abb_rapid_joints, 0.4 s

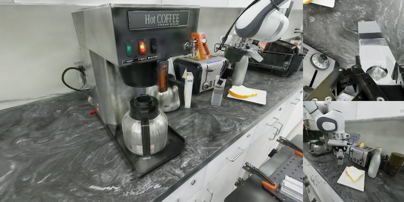R joints 25 -8 -31 -145 14 148 -55, 496 -21 131, 21 17 -96, -62 79 0, 46. Camera 57 638 418, 76 -44 -48, -52 -85 -3
MoveAbsJ [25.4,-8.0,-31.0,-145.1,13.9,148.0,-55.5], vmax, fine, tool0;
g_MoveTo 45.6;

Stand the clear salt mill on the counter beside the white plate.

MoveAbsJ [24.6,-12.2,-30.5,-143.1,8.3,142.7,-50.5], vmax, fine, tool0;
g_MoveTo 5.4;
